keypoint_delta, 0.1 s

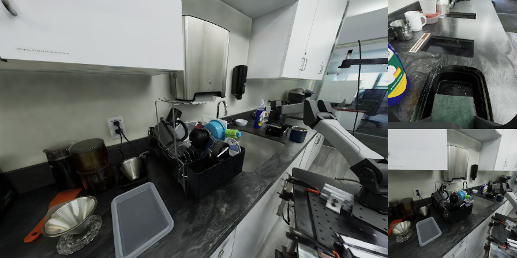R 681 323 955, 59 45 67, 76 -2 -65, 63. Camera 410, 0 35 94, 100 1 0

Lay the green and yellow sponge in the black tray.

R505521503500504494489503509
